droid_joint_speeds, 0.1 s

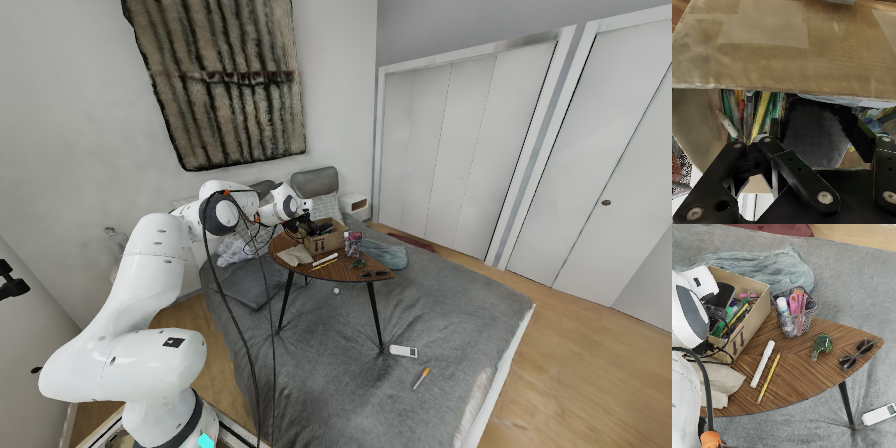R joints 28 48 -26 -76 -5 144 46, 847 85 83, 48 -26 -83, 47 88 0, 65. Camera -80 -462 614, 83 38 -41, 41 -91 -1

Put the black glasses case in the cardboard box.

[0.00, -0.01, 0.00, -0.02, 0.00, 0.01, 0.00, 0.71]
